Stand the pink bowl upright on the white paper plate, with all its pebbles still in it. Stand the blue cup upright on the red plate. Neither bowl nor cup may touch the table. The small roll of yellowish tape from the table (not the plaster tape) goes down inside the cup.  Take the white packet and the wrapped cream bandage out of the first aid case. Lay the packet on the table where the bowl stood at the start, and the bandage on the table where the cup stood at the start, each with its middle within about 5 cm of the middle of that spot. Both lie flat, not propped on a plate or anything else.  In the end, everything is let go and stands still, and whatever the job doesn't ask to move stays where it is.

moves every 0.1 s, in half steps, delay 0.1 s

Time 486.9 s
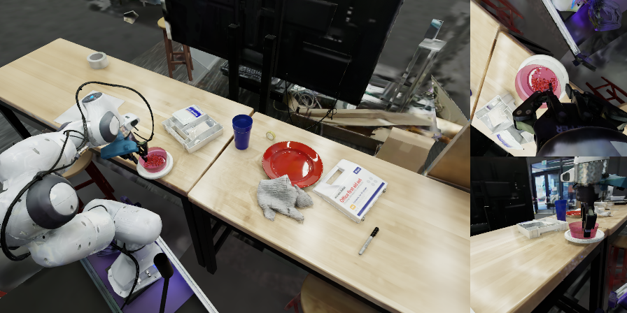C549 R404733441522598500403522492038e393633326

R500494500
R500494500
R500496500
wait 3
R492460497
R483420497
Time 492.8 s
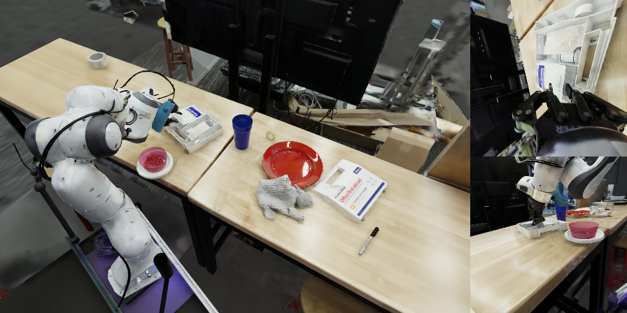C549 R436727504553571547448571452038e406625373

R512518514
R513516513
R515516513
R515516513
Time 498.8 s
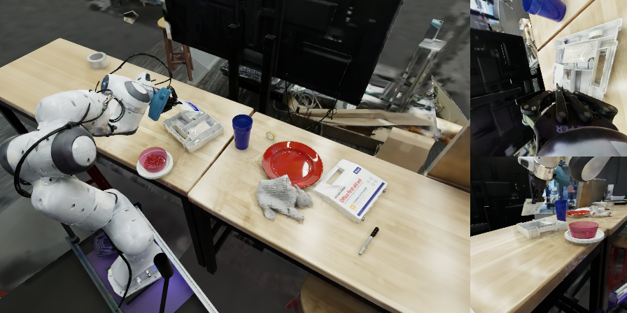C549 R442704499561564547448577462001e394626359

R512488404498520492498
R513488402501520493499
R518490397499522494499
R522492388499524494498
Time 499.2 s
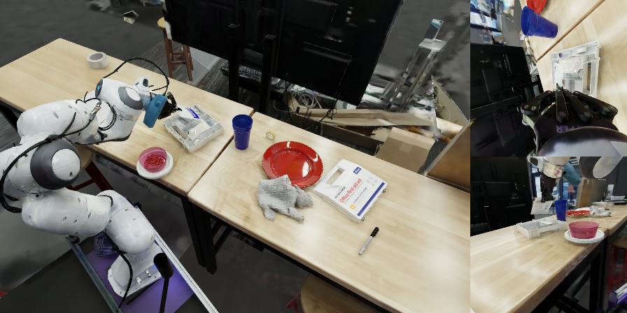C549 R444703487566564541446577467001e388628350

R519490408499518494498
R525492407499520494499
R534494402499522494498
R541496394497526495498
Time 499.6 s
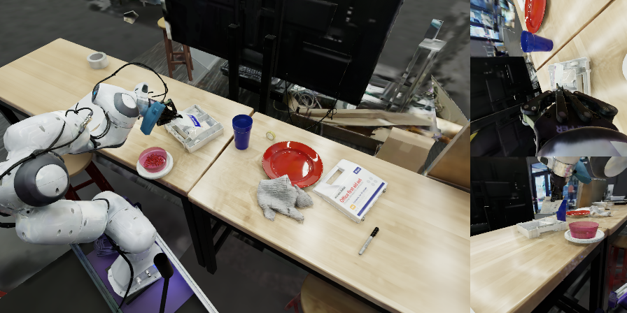C549 R446703476569563534443577472001e384631341

R534496416500520496498
R540496419500520496498
R552500420500522496499
R562504413498526496498
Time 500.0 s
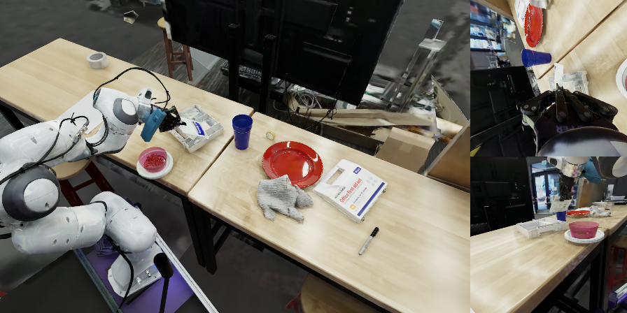C549 R452704465573563527441578478001e381634335

R550502430498522496498
R558502437500522496498
R569502441500524496498
R583506438500528496498
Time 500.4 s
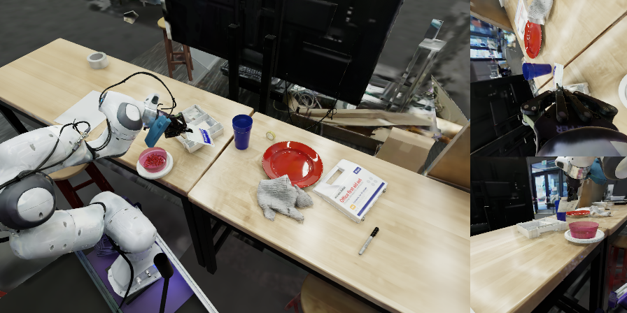C549 R459705457574564520439577482001e380635333

R569502450500524496498
R572504457499522494498
R579504461501522493498
R591510459501524493498
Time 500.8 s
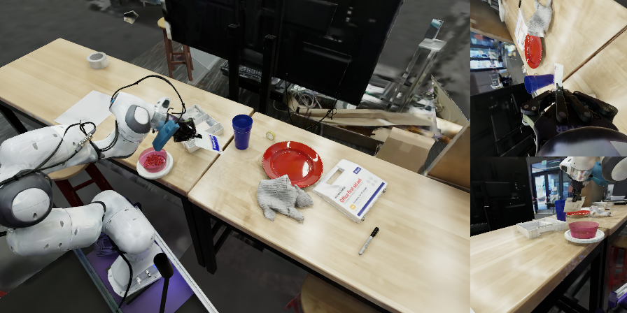C549 R469707450576564512437577488001e378635336

R574510470502520495498
R575518476500520496498
R579522478500524496498
R588522478500528496498
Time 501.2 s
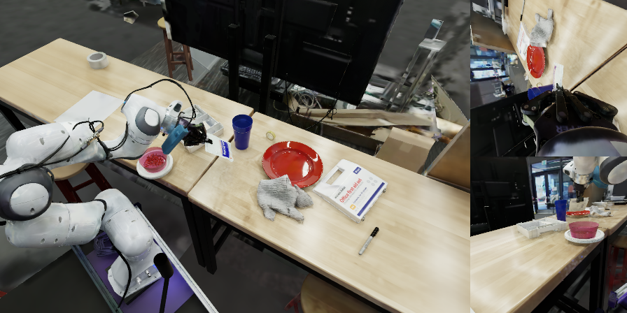C549 R480709444577563504437577494001e378634341

R590536484500522496498
R583544492501516497498
R570548496503510496498
R548534503503506496498
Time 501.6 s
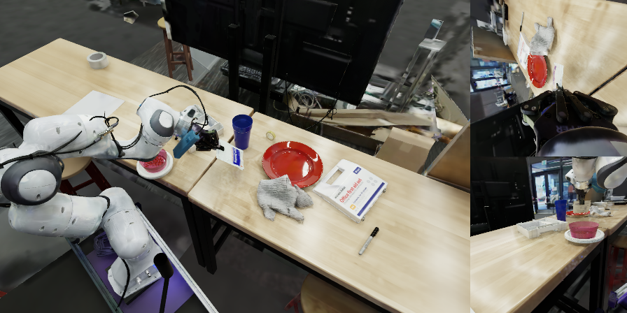C549 R492714440577563496437577500001e381631350

R535530507e538484539
R527526509e535486534
R523526511
R522526509
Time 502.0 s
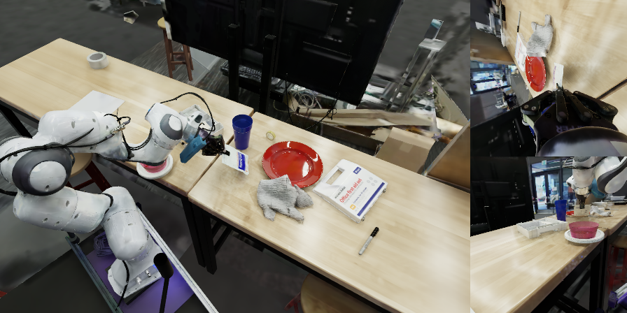C549 R496720439577563495437577501001e385629355

R522522509
R520518508
R520514508
R518514509
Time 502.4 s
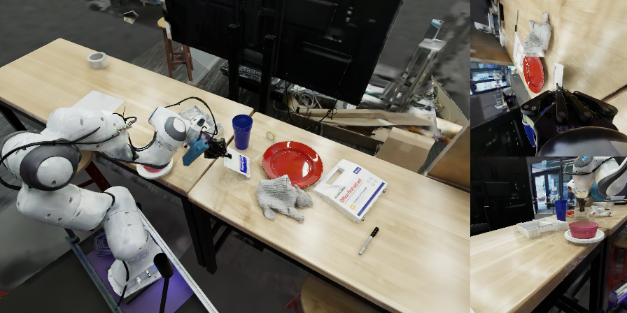C549 R498724439577564495436577502001e388628358

R518514509
R516510510
R514504511
R512498510
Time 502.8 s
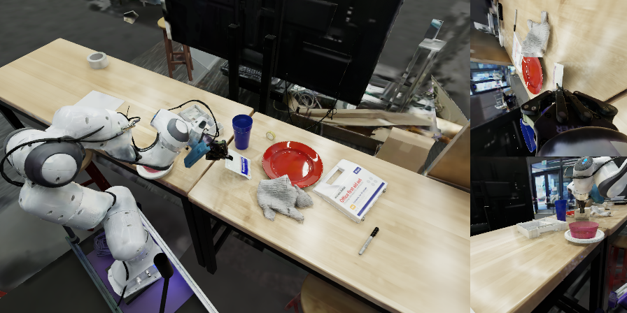C549 R499726439577564495436577502001e390627360

R510496511
R509496509
R508498507
R506498504
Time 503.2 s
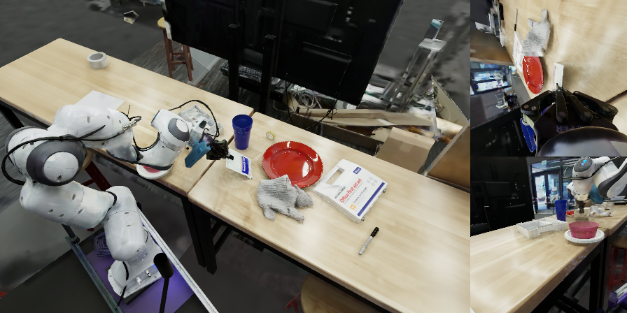C549 R500726439578563495437578502001e391627361

R504498503
hold
hold
hold
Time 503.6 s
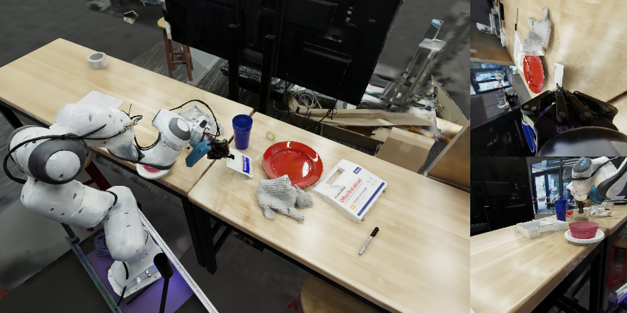C549 R500726440578562496438578503001e391627361

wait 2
R501500497497500499534
R501500497497500499534
R501500497497500499531
R500500496498500501522
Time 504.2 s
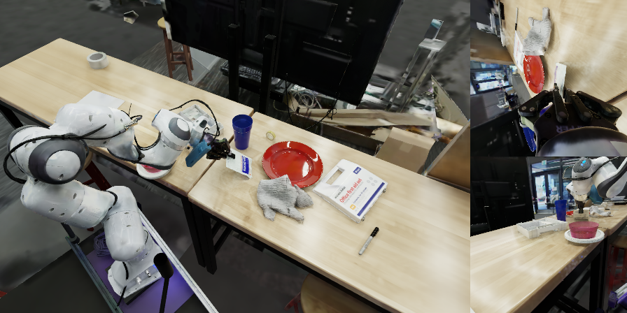C549 R500726440578562496438578502018e391627361

R501500497500502500512
hold
hold
hold
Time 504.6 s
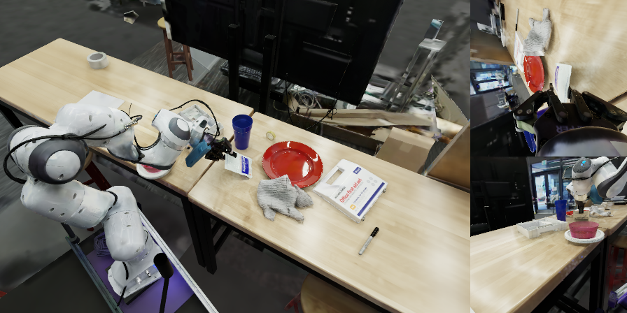C549 R500726440578562495438579502035e391627362

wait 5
R485524501
R471548501
R445554501
R426550499
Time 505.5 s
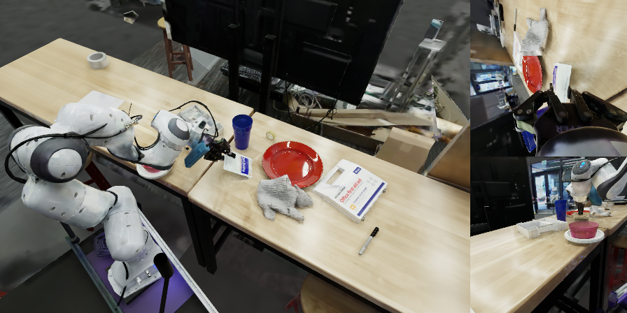C549 R498729441578562495438578503035e392627362

R416504497
R411462496
R445414492497496499500
R479384486496490502500
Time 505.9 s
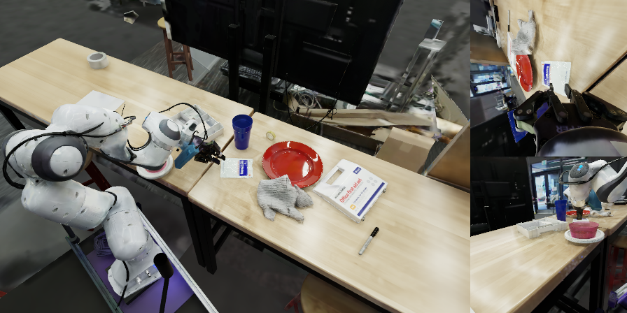C549 R487732443577563494437577504035e390627360

R530400480492482511500
R563430479490476521500
R568464484489476523500
R575486494489472528500
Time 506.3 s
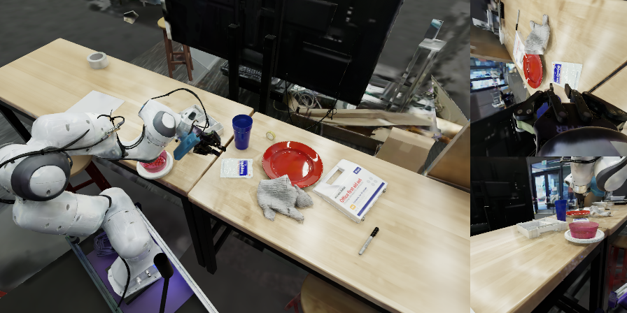C549 R491718440575566496434575498035e386629351

R578494504490470530500
R581498511490470530500
R588498519491468531500
R590498524489468532500
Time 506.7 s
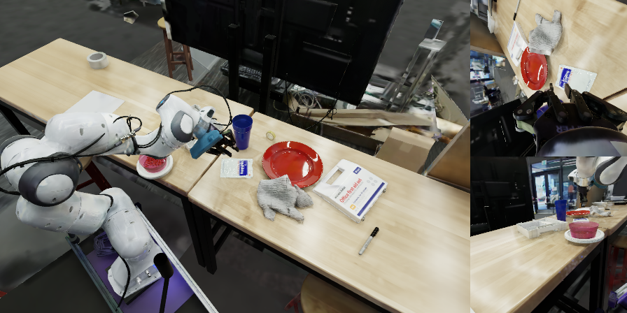C549 R503715438566575500426566486035e393627351

R584498529490468530500
R585500540490468530500
R585500549489466532500
R572502546491470527500
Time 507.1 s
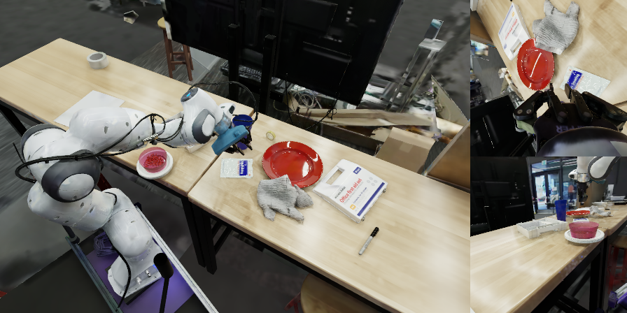C549 R516714439554584504420553474035e405624354

R572502555489470528500
R571504565488468529500
R560502562488472526500
R559502573488470526500
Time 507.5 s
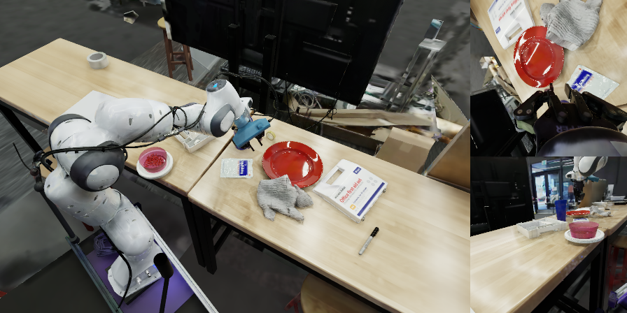C549 R525714446541591506417540461035e417624362

R557504583488470526500
R552504581490472525500
R551506589490472525500
R551508593488472526500
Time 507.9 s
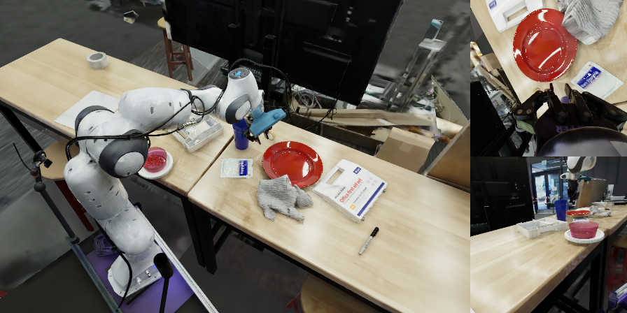C549 R532714455528596506418527449035e428627372

R548506597488470526500
R549506603490470525500
R549506603492472524500
R546506596494474523500
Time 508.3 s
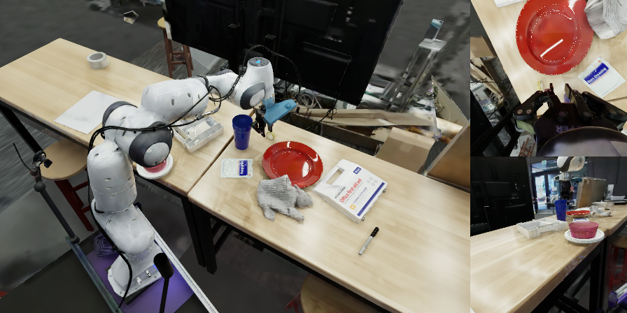C549 R536716467515599502422513438035e440633384

R543504581495478521500
R539512563496482515500
R533516548499486512500
R528518538500488509500
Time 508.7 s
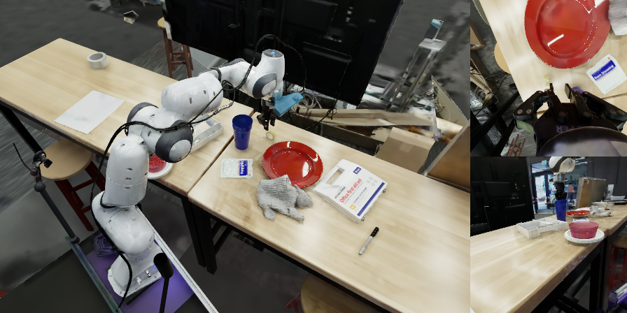C549 R540718477506600499427503432035e450642395

R521514529501488506500
R518510527503490505500
R514508524503490505500
R513508521503492505500
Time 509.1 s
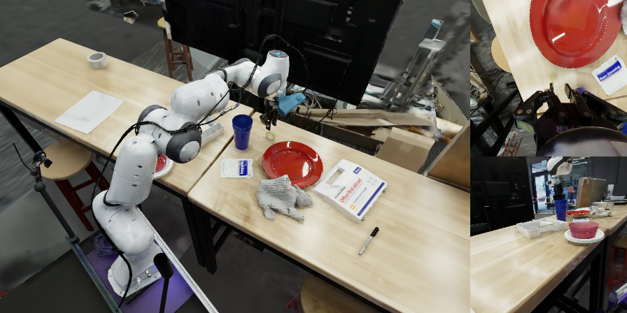C549 R542721480503600498429500430035e454648399

R513508521503492505500
R511506517502492504500
R509502513504492503500
R508498512504494503500
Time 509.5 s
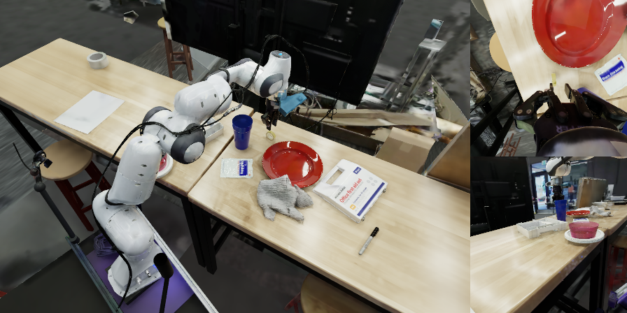C549 R543723482501600497430499429035e457651401

R506496508503494501500
R505494506503494501500
R505494506503494501500
R503496505
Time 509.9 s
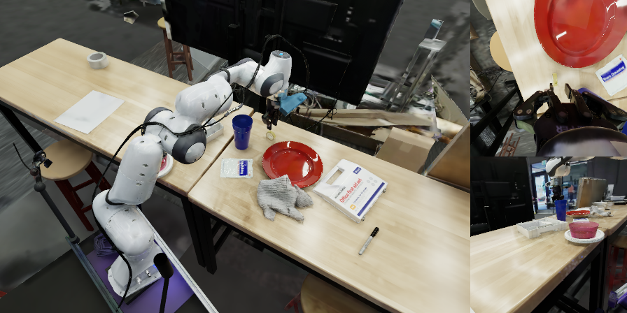C549 R544723483501600497431499428035e457652401

R504498503
hold
hold
hold
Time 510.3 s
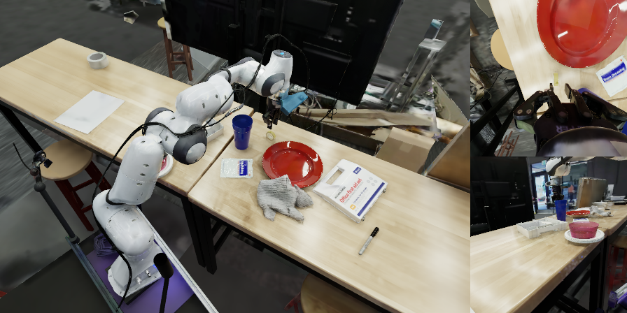C549 R544722483500600498432499427035e458653402

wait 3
R498518501500498500500
R498534501500494500500
R498546501500494500500
R500540500
R502536499502496499500
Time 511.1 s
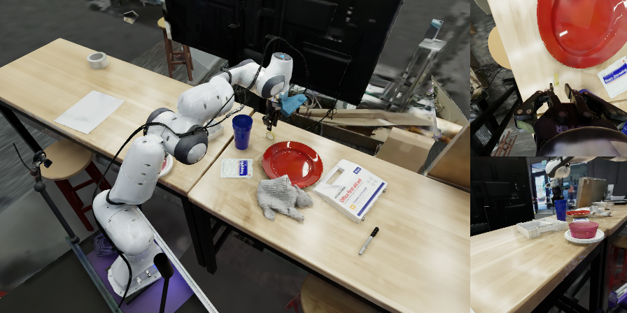C549 R544726484499600498434498425035e458653402

R504530498503494496500
R504526498503494496500
R502526499503496496500
R502526499
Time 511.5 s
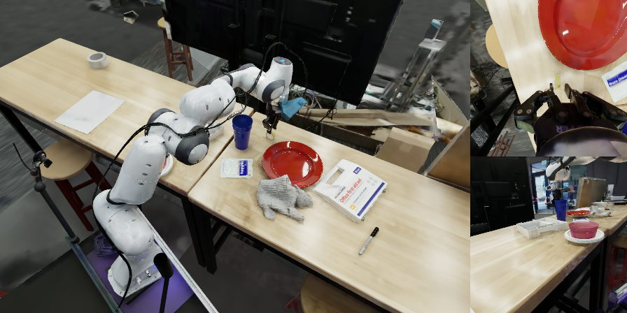C549 R544730484499600498435498424035e459654402

R502526499503496496500
R502526499503496496500
R502520499
R501514497
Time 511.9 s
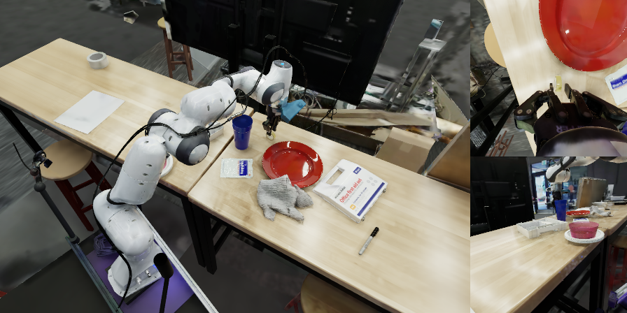C549 R544733484499600498436498423035e459654402

R501508497
R501506497
R501506497
R501506497
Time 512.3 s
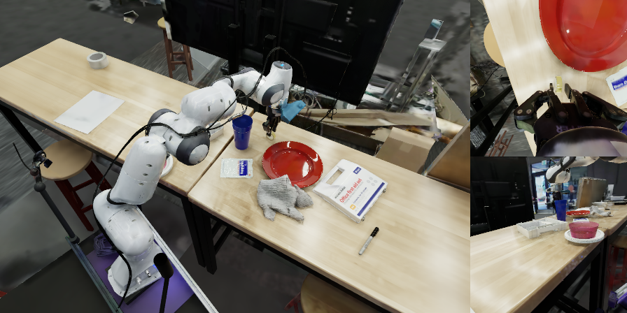C549 R544734484499600499437498423035e459655402

R500504496
R497500495
R496494493
R496492493
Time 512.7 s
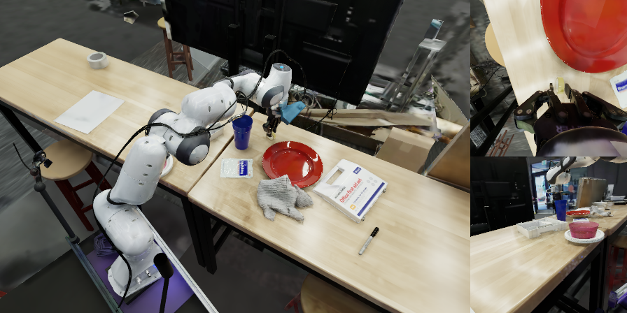C549 R544735484500600500437499423035e459654402

R499492494
R500496496
hold
hold
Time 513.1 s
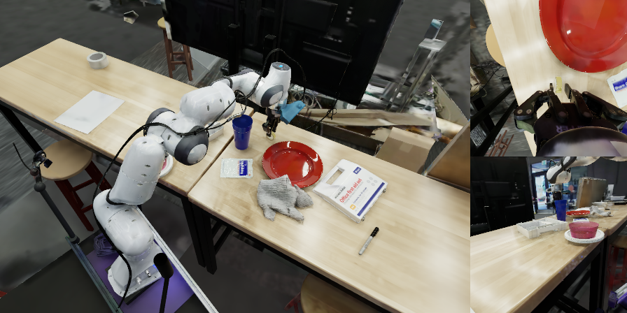C549 R544734484500600499437500422035e458653401

hold
hold
hold
hold
R502500504500500500465
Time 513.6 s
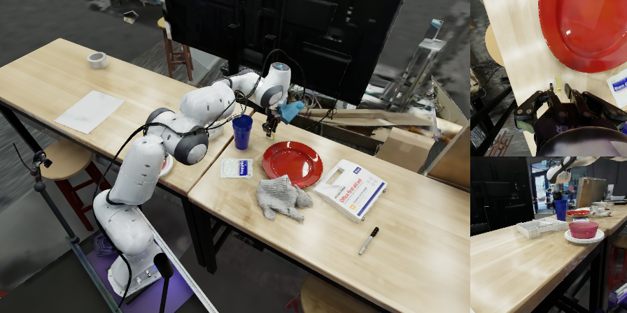C549 R544734483500600499437499422035e458653401

R502500504500500500465
R502500504500500500468
R504500503500500500478
R503500501500500500486
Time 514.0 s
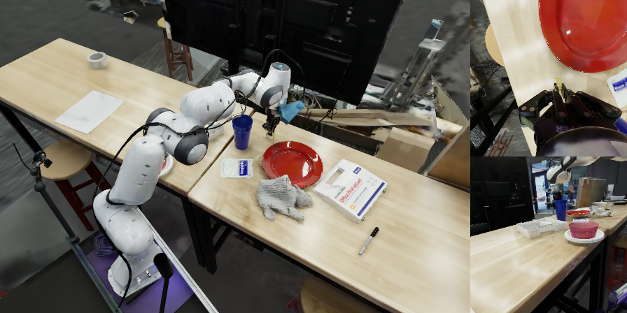C549 R544734483500600499437499422013e458653401

R503500501500500500486
R504500503500500500486
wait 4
R498454501
R497406499
R484372495498510501490
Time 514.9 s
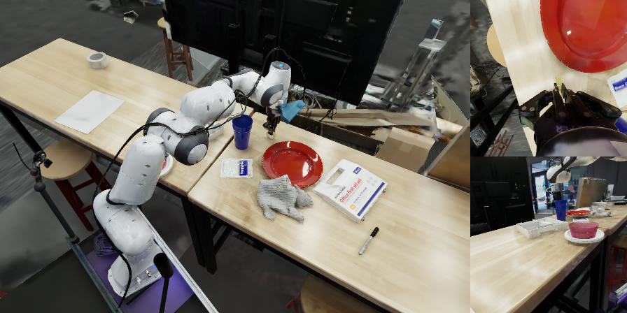C549 R544732484501600499437500422013e458653401

R474354488498522501490
R455352482498536501490
R442352478498548501490
R429364475496554502490
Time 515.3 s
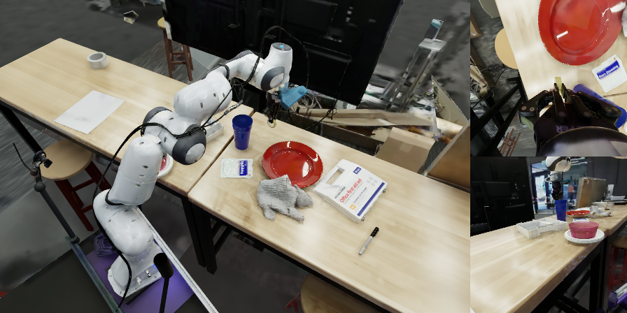C549 R542712484501600500430501429013e457650400

R421376472496556502490
R409408470496544502490
R401436467496530502490
R398460462497520504490
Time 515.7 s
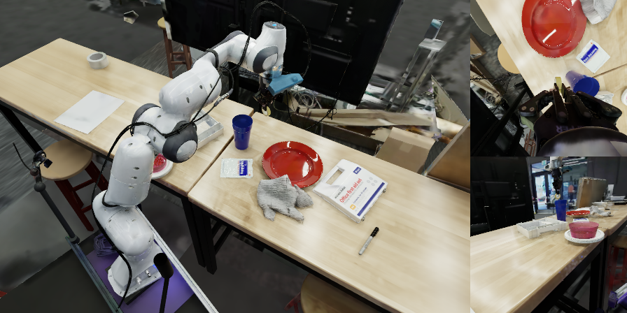C549 R534694482501600500415501447013e451644396

R414480463497514504490
R419494460497510504490
R428502462496506502490
R432508467
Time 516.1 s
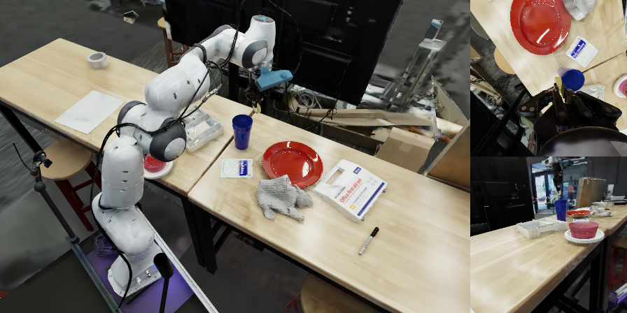C549 R524689479500600499413500451013e445638392

R436508471
R445508474
R452506475
R459504476
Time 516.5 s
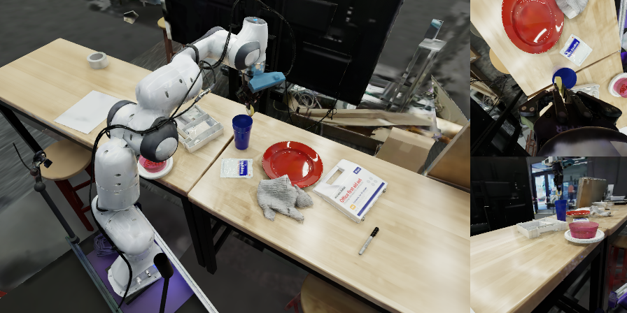C549 R517690477500600498413499451013e440634388

R462504477502506499490
R462504479502506499490
R463504480
R467504483
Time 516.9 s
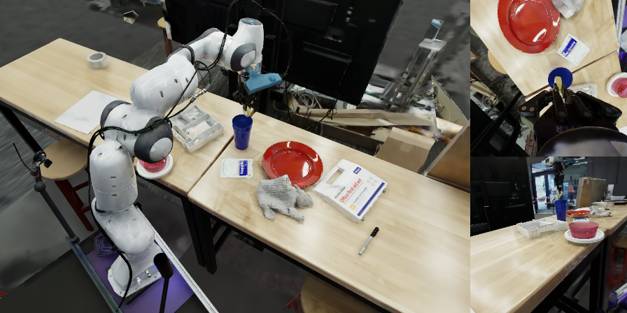C549 R514690475500600498413499451013e438633386

R472502485
R478502487
R481502489
R484502490
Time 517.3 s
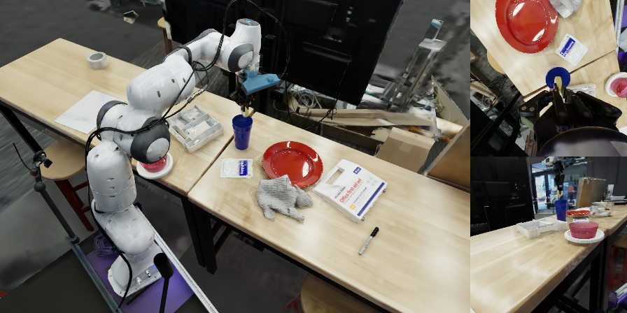C549 R512690475500600498413499451013e436632384

R484502490
R484502490
R487502491
R493502495
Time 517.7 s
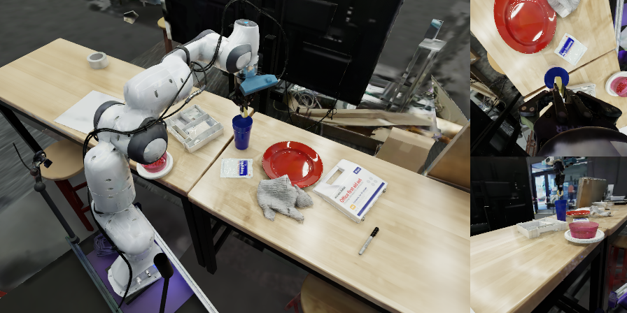C549 R511690474500600498412499452013e435631383

R496502497
hold
R502502504
R503500505
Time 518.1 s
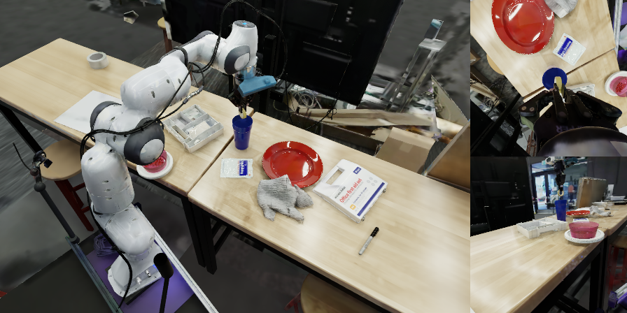C549 R510691473500600498412500453013e433630382

R503500505
R503500505
R503500505
R503500505
R504500503
R504500503
R504530504
R504560504
R504562503
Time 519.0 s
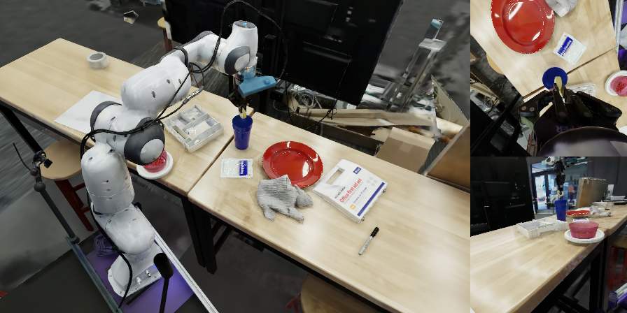C549 R510692473500600499412500453013e434630382

R501576497
R498572496
R497568495
R496550493
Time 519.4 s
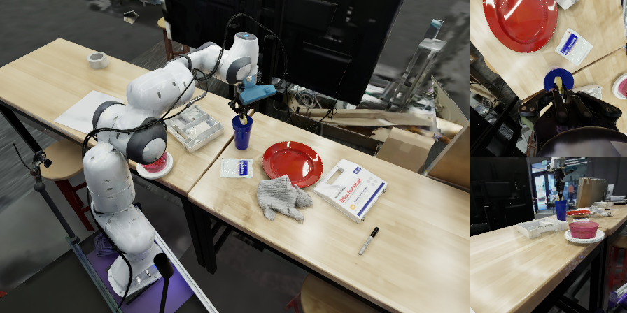C549 R511702474500600499412499453013e434631383

R496542493
R496536493
R496534493
R497532495
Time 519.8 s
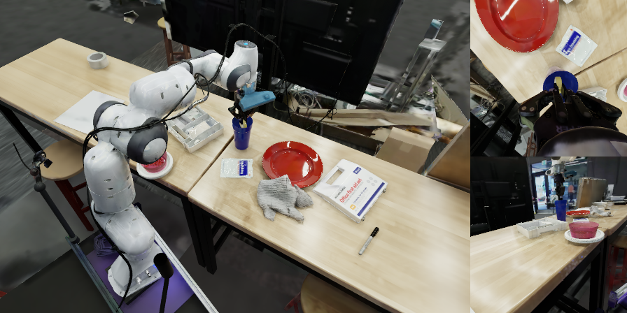C549 R511708474500600499412499453013e435631383

R497528495
R499526494
R499526494
R499526494
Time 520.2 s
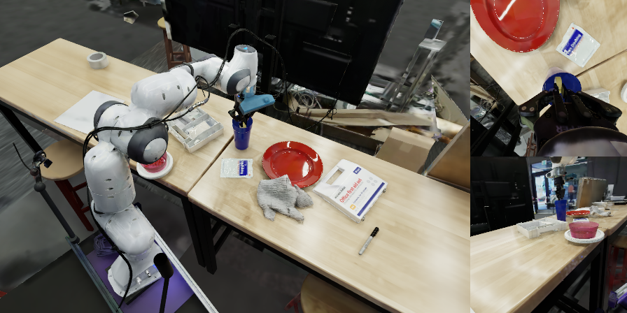C549 R511712474500600499412499453013e435631383

R499522494
R499516494
R499510494
R499506494
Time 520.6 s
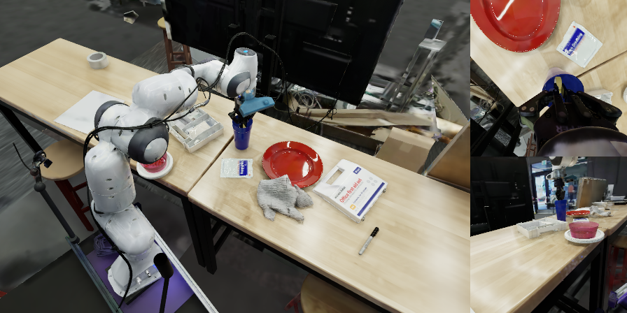C549 R511715474500600499412499453013e435631384

R499504494
R499504494
R497502495
R496500497
